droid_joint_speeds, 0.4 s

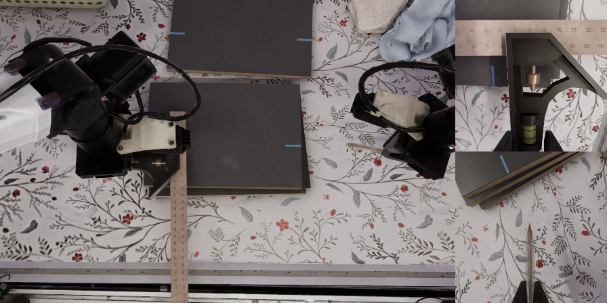R joints 24 85 52 -43 -21 -40, 247 -225 83, 7 43 -90, 92 -38 -11, 7. L joints -44 101 76 -62 5 44, 226 163 94, -3 -9 -100, -100 -4 3, 26. Camera -7 -1 875, 30 1 -95, 1 -100 -1

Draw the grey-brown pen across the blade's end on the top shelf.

[-0.13, -0.15, -0.32, 0.35, -0.15, -0.05, 1.00, 0.35, -0.11, -0.13, -0.03, 0.05, 0.34, 1.00]
